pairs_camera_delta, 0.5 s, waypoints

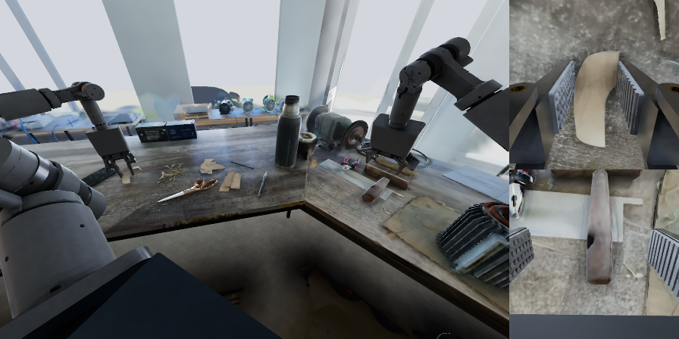R 426 -11 575, 38 52 76, 65 44 -62, 81. L -542 14 731, 0 82 58, 85 -31 43, 31. Base. Head 29 36. Camera 460, 0 -82 -58

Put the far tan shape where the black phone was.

R: position x=+0 y=+0 z=+0 rotation rx=+0.0 ry=+0.1 rz=+0.0 | L: position x=+0 y=+8 z=+5 grip=-6 | base forward=+0 left=+0 turn_left=+0.0 | head pan=-0.1 tilt=-0.1
